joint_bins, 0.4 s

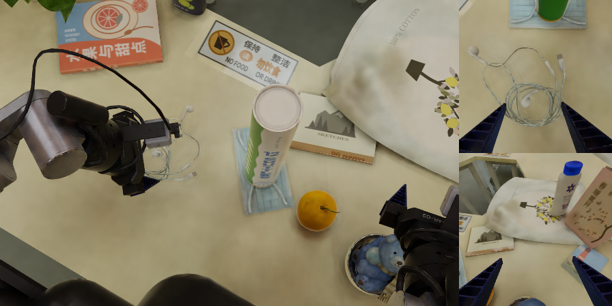R joints -11 -8 -6 -137 -14 88 -94, 437 -226 208, 79 11 -61, 15 -99 2, 103. L joints 4 49 -4 -125 57 74 114, 297 237 78, 29 -36 -89, -78 -62 0, 82. Camera 145 -8 1110, 22 12 -97, 48 -88 0

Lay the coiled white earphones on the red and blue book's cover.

128 128 128 128 128 128 128 255 104 125 142 173 122 127 106 167
